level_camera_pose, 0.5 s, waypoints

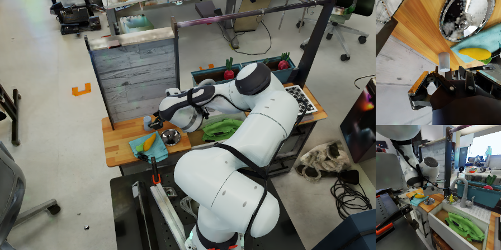R -163 1093 883, -66 72 19, -27 0 -96, 64. Camera 1166, 0 79 62, 100 0 0
R459773471434572519473500404064

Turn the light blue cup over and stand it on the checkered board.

R451783475433571521470500405064
